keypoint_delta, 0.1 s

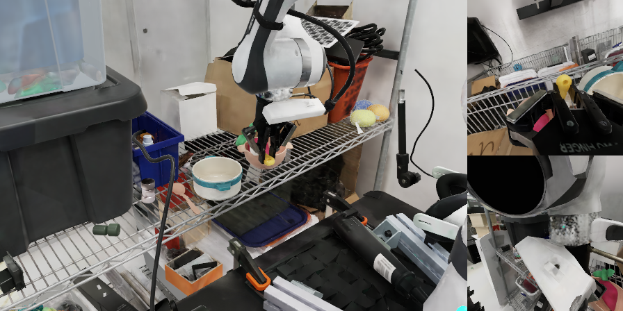R 82 468 864, -4 100 6, -91 -1 -41, 25. Camera 555, 0 47 88, 100 0 0

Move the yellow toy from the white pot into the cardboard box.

R490538521477500490523500510
